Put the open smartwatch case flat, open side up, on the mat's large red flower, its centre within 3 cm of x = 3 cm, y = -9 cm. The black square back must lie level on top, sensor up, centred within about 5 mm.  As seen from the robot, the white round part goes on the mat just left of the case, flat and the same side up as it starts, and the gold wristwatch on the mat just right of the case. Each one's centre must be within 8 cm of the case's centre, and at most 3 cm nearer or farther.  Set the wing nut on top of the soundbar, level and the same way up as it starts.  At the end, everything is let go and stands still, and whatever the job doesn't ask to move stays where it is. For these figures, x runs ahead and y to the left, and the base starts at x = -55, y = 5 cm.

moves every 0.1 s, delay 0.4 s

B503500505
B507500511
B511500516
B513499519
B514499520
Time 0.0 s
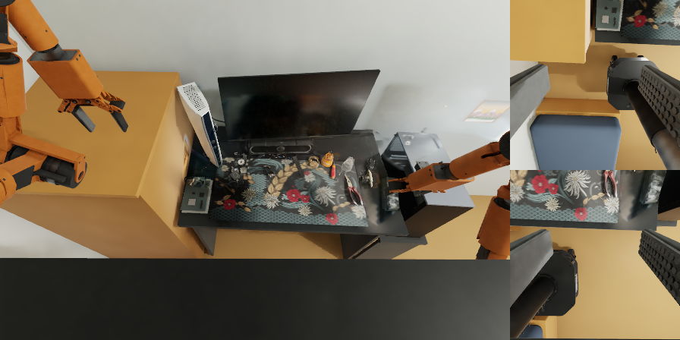C557 R602654327499597525600501500071e622636267 L411611347501600499600499499073e386592316 E500558

B514499520
B514499520
B514499520
B514499521
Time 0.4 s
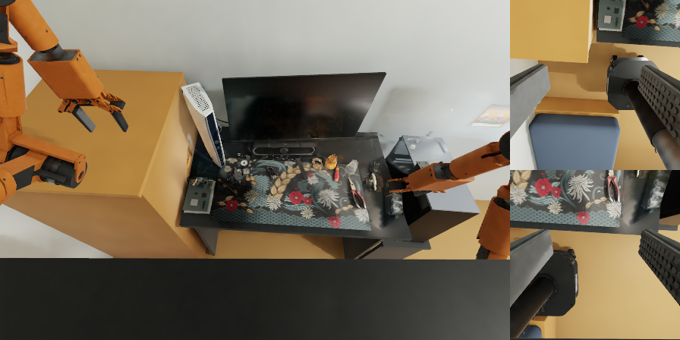C557 R598656333499597525600501502071e619638273 L407613352501600499600499501073e383595320 E500558

B514498521
B514498521
B514498520
B514498520
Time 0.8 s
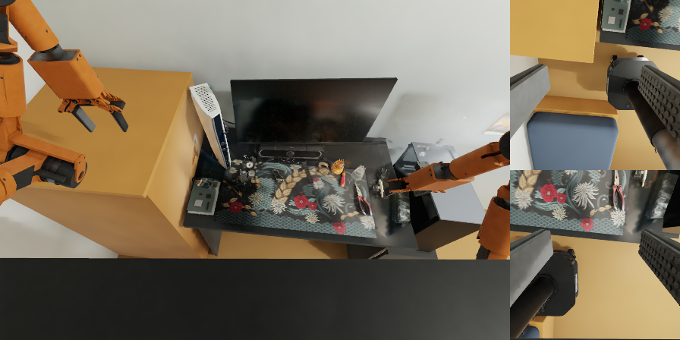C557 R596657331499597525600501501071e617639270 L405614350501600499600499500073e381596319 E500558

B514499520
B514499520
B514499521
B514499521
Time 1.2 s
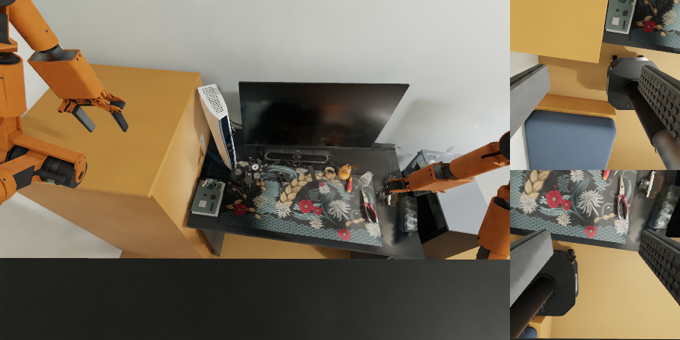C557 R602660331499597525600501502071e623642270 L411617349501600499600499500073e387598317 E500558

B515499520
B515499521
B515500520
B515500520
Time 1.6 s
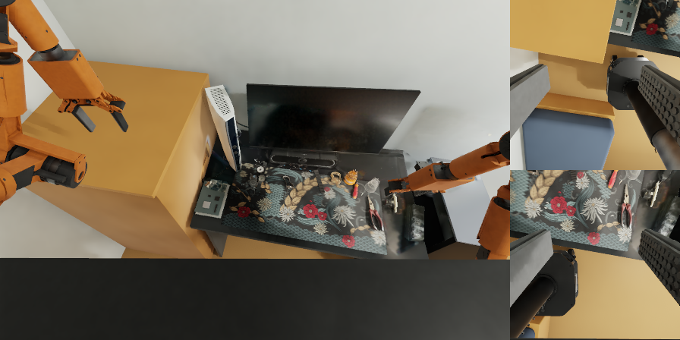C557 R596656331499597525600501503071e617638271 L405613347501600499600499502073e381595315 E500558

B514500520
B514500520
B514500521
B514500521
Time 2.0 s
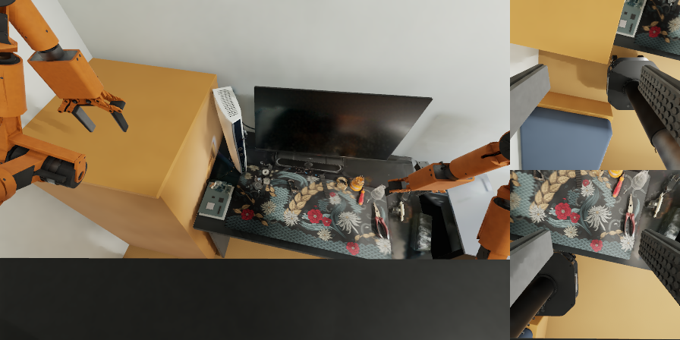C557 R600656334499597525600501501071e621638273 L409613353501600499600499500073e385595321 E500558

B515500521
B515501521
B515501520
B515501520
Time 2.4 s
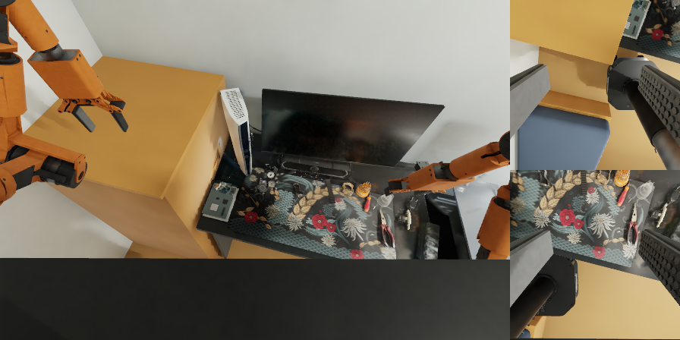C558 R599660326500597525600501499071e618642265 L408617348501600499600499498073e383599317 E500558

B514500520
B514500520
B514500521
B514500521
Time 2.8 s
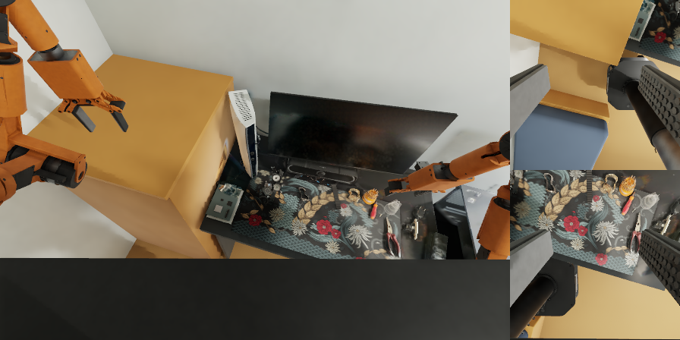C558 R600658329499597525600501500071e621639268 L410614350501600499600499499073e385596318 E500558

B515500521
B515500520
B515500520
B515500520
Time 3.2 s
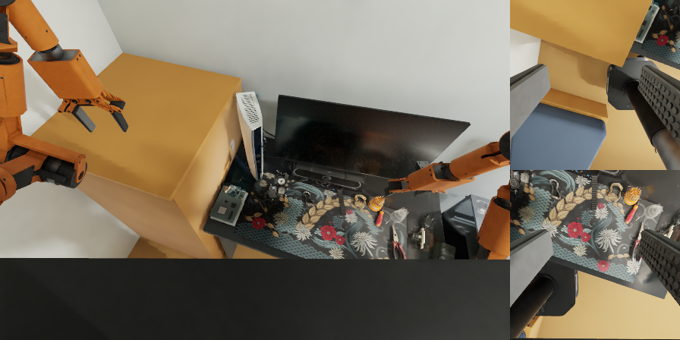C557 R602658329500597525600501500071e622640268 L411615351501600499600499499073e386597319 E500558

B515500521
B514500521
B514500521
B514500520
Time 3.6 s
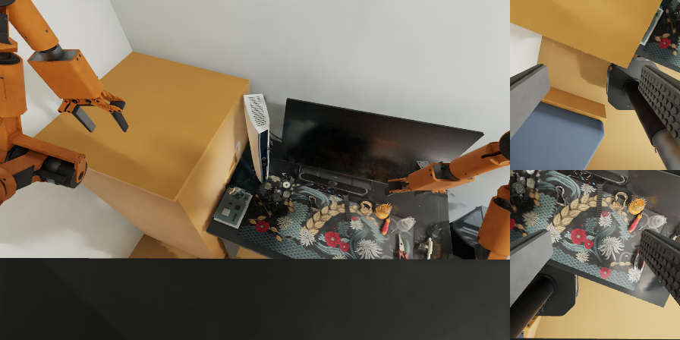C557 R596657331499597525600501501071e617638271 L406613351501600499600499500073e381595319 E500558

B515500520
B515500520
B515500520
B515500521
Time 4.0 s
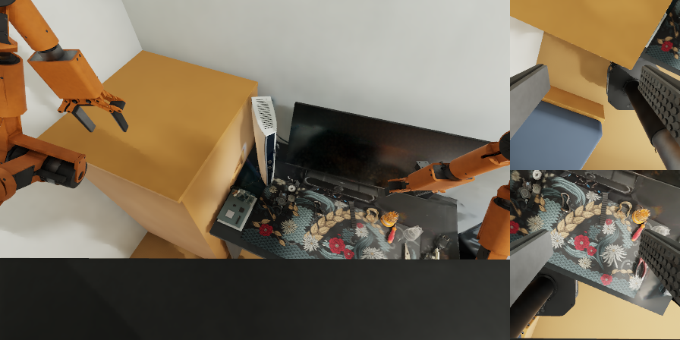C558 R595659330499597525600501501071e616641270 L405616348501600499600499500073e380598317 E500558

B515500521
B515500520
B515500520
B514500520
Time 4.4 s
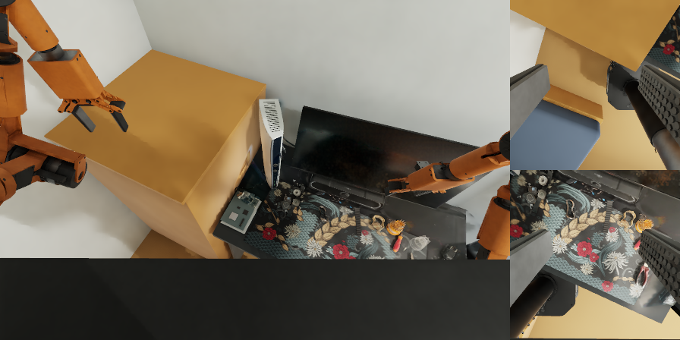C558 R600653330499597525600501501071e621635270 L409610348501600499600499500073e385592317 E500558

B514500520
B514500521
B515500521
B515500521
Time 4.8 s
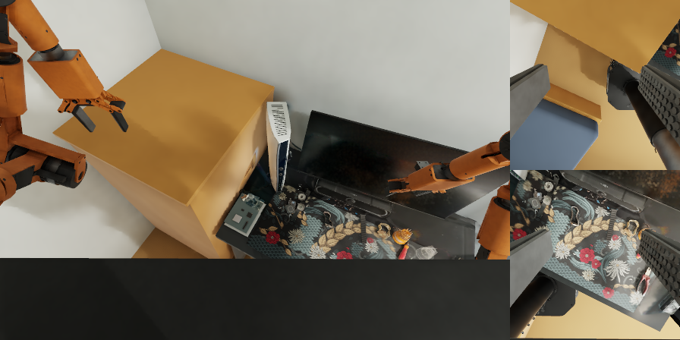C557 R599657332499597525600501502071e620639271 L408614350501600499600499501073e384595318 E500558

B515500521
B515500520
B515500520
B515500520
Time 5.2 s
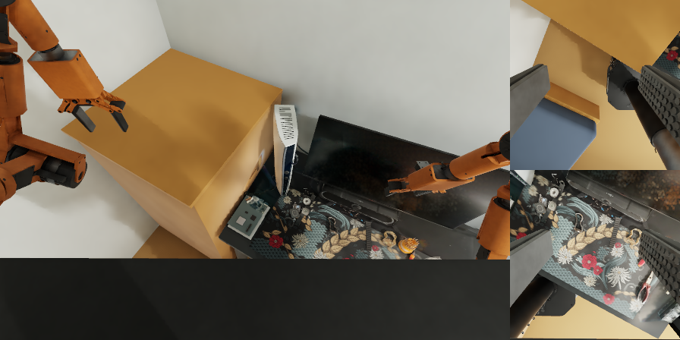C558 R601657331499597525600501502071e622638270 L411613349501600499600499500073e386595317 E500558

B515500520
B514500520
B514500521
B514500521
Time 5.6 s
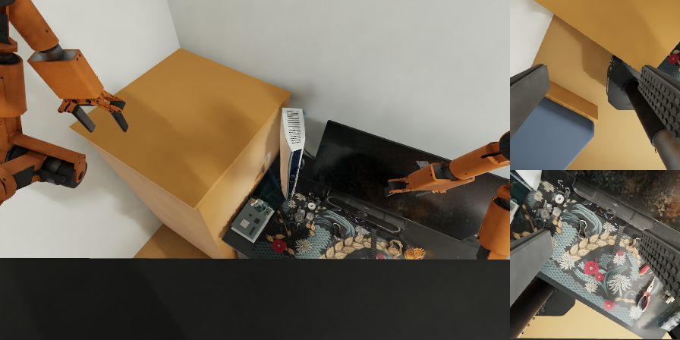C557 R602653332499597525600501500071e622635271 L411610353501600499600499499073e387591321 E500558

B515500521
B515500521
B515500520
B515499520
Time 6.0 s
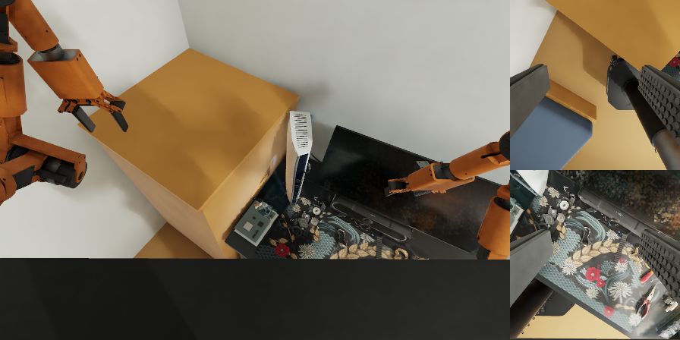C557 R601653331499597525600501501071e621635271 L410610351501600499600499500073e386591319 E500558

B515499520
B515499520
B515500521
B515500521
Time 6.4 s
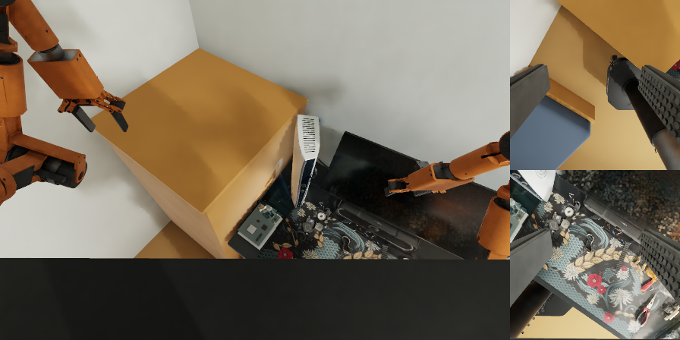C557 R601655333499597525600501502071e622636273 L410611351501600499600499501073e386593319 E500558

B515500521
B515500520
B511500515
B507500509
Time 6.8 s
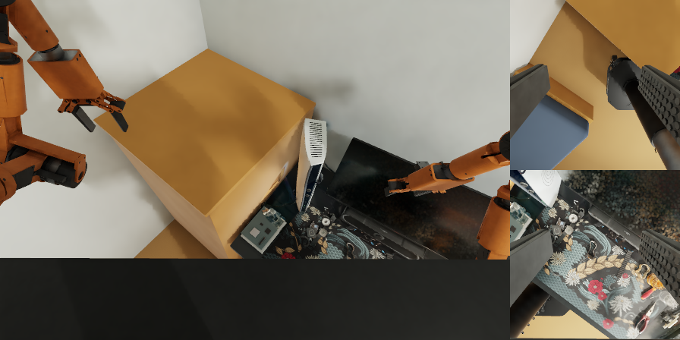C557 R596656329499597525600501501071e616637268 L405612349501600499600499499073e380594318 E500558

hold
hold
hold
hold
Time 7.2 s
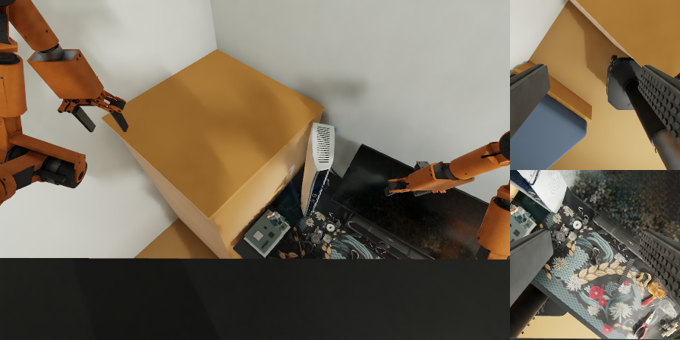C557 R601655329499597525600501500071e621637268 L410612350501600499600499499073e386594318 E500558

R498503502e499501499
R493510507499500501500e496503498
R488520512499501502500e493505495
R482531516498501502500e490507492
R477543518497501502500e487508491
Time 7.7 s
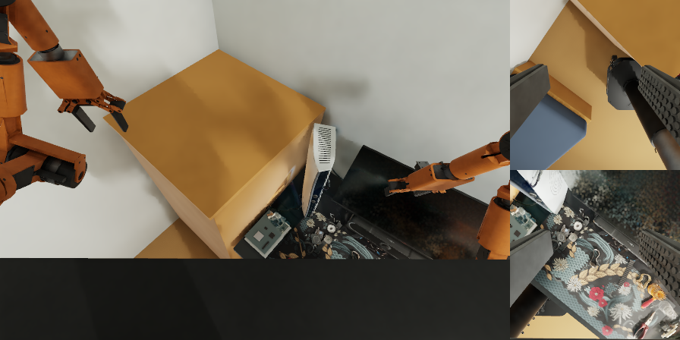C557 R601656328500597525600500500071e620638267 L411612350501600499600499499073e386594319 E500558

R472553519497501502500e484509489
R469562515497501501500e482510487
R467570510497501500500e481510485
R466576504497500498500e480510485
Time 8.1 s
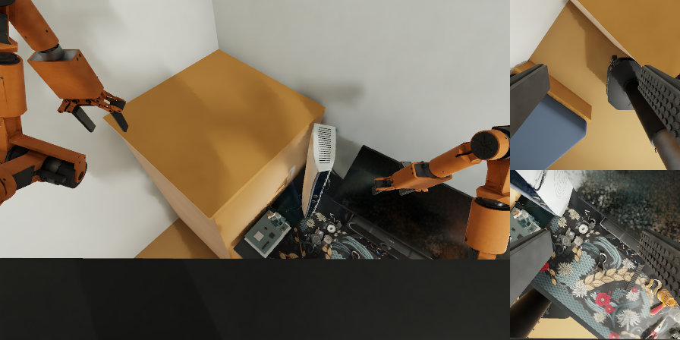C557 R594668335497597523600503498071e617640264 L411612350501600499600499499073e386594319 E500558

R467580497497499497500e480509484
R468580489498498497500e480508483
R469577483499497497500e481507482
R472571478499496497500e482506484
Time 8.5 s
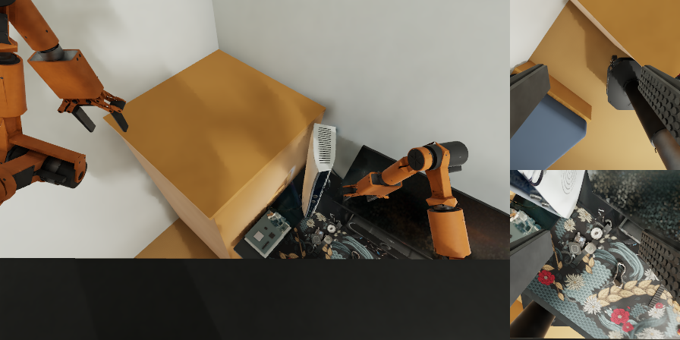C557 R581697341498598519600503497071e609644259 L411612350501600499600499499073e386594319 E500558

R475563475499495496500e484505486
R479554475500495497500e486504487
R483543478501495498500e489503488
R488532482500497498500e492502492
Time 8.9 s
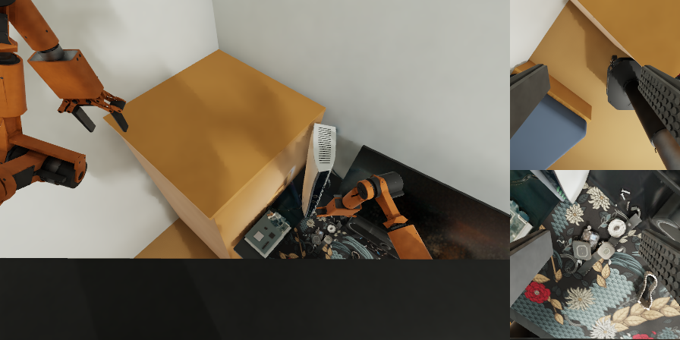C557 R568729335501599517600499501071e601647252 L411612350501600499600499499073e386594319 E500558

R493518489e495501496
R497506497e498501498
hold
hold
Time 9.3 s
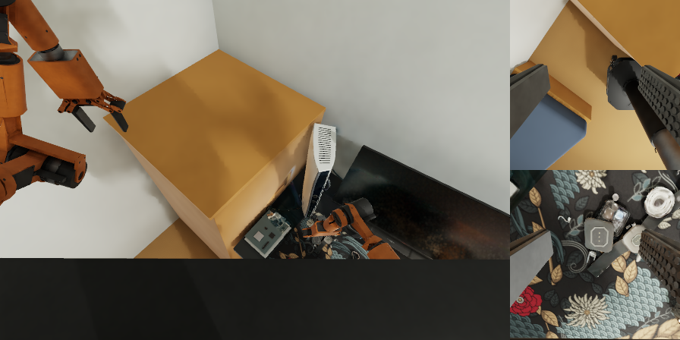C557 R561749325504599517600495507071e597648248 L411612350501600499600499499073e386594319 E500558

hold
hold
R501502502499500499476
R502504505498501498476
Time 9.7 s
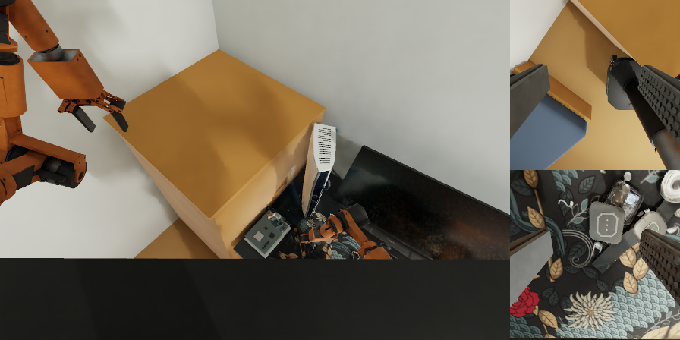C557 R560751324504599516600494507071e595648247 L411612350501600499600499499073e386594319 E500558

R501504506497501498483
R501504506497501499500
R501504505498501499500
R501503505498501499500
R500502504
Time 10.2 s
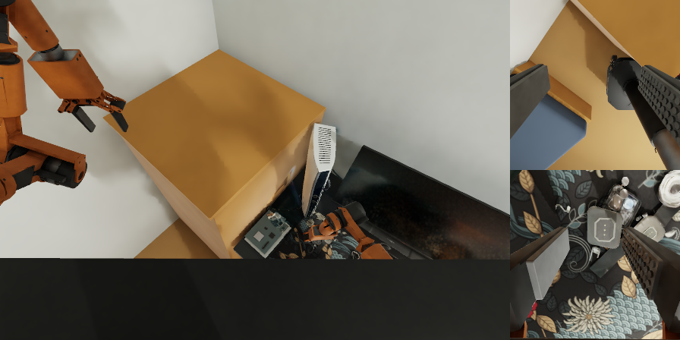C557 R561752326507599513600492506045e593647251 L411612350501600499600499499073e386594319 E500558

R500502504499501499500
R501502503
R500502503499501499500
R501502502
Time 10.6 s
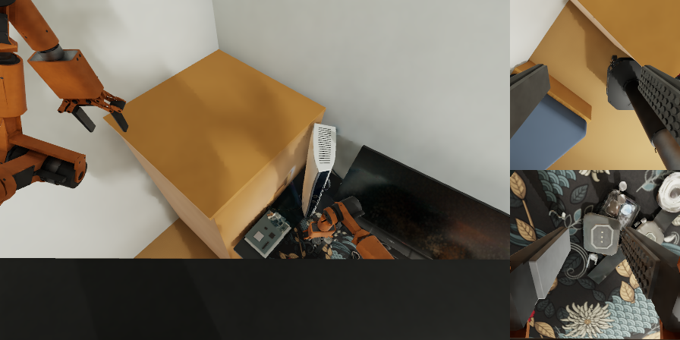C557 R561753328508599511599491505045e592647255 L411612350501600499600499499073e386594319 E500558

R500501503498501500500
R500502502
R500501503
R500501502499500499500
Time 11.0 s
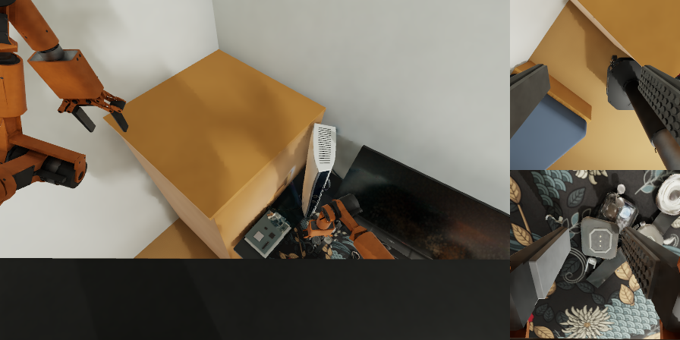C557 R562754328510599509599490504045e590646258 L411612350501600499600499499073e386594319 E500558

R500502502
R500501502
R501501502499501499500
R500502502
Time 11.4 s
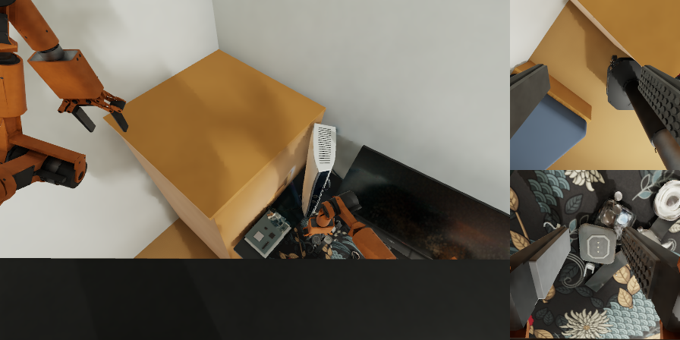C557 R562755329510599507599489503045e589645260 L411612350501600499600499499073e386594319 E500558

R499501503
R501501502499500500500
R501502502498501499500
R500501502
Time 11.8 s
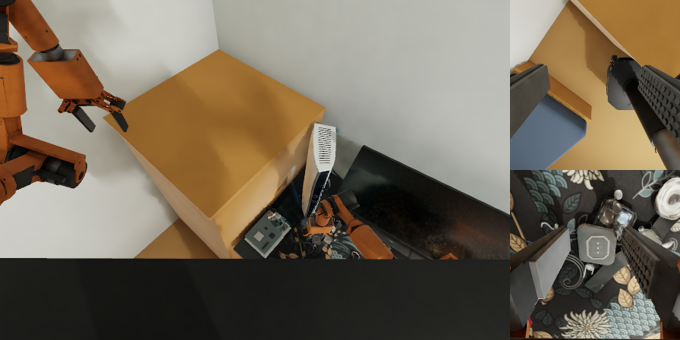C557 R562755330511599506599489503045e588645262 L411612350501600499600499499073e386594319 E500558

hold
hold
hold
hold
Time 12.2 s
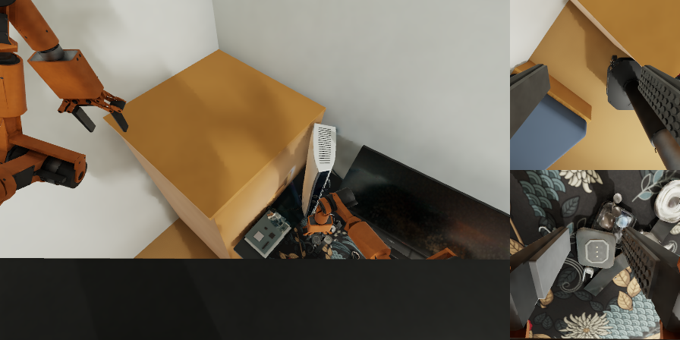C557 R562756331512599504599488502045e587644264 L411612350501600499600499499073e386594319 E500558

R502502496500499500500
R503503492
R500505496
R498506501
R498504502
R499504501
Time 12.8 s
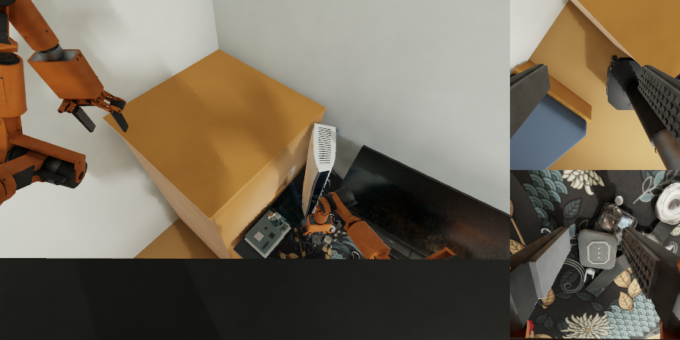C557 R563756330512599504599488503045e587644264 L411612350501600499600499499073e386594319 E500558

R500502500500499500483
R499500501500499500483
R500500500500500500487
R500501500500500500493
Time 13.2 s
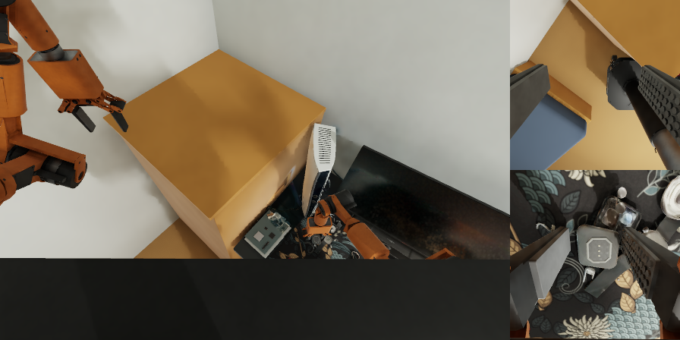C557 R563759329512599504599488503045e586644264 L411612350501600499600499499073e386594319 E500558

R500501500500500500493
R500500500500500500493
R500493500
R500486500
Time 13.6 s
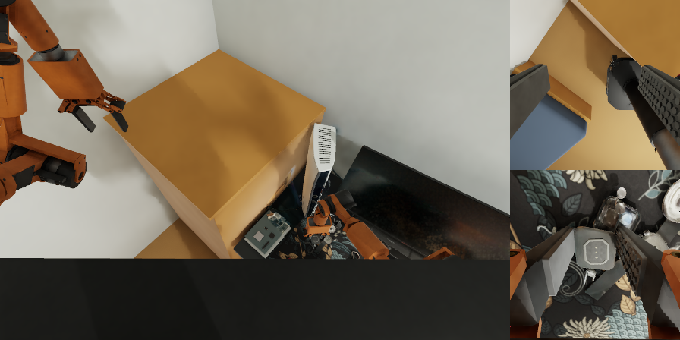C557 R562758330512599504599488503036e587644264 L411612350501600499600499499073e386594319 E500558

R504477490498492500490
R509471479497484501490
R512470473496484501490
R513469473496485501490
R508482485498492500490
R504497495
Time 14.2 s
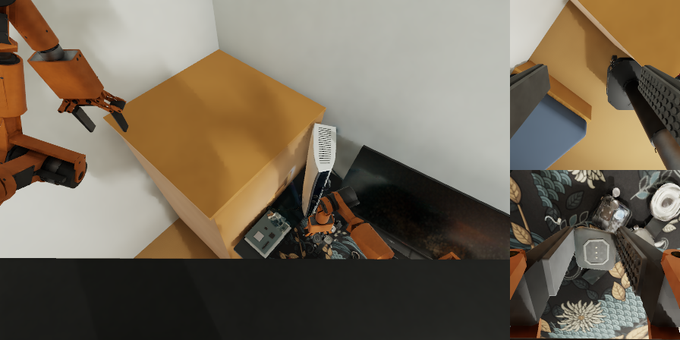C557 R563749326511599504598489516036e591645260 L411612350501600499600499499073e386594319 E500558

hold
hold
hold
R508506490500496500490e510501491
